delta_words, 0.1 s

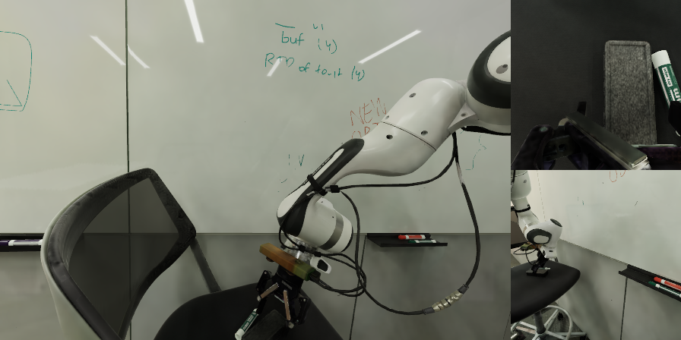R 73 454 460, -37 87 -33, -72 -4 69, 81. Camera 369, 1 13 99, 100 -7 0

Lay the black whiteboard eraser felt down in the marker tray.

R left 7 down 8 near 3 tipnear 1 cw 1 tipleft 1 close 1
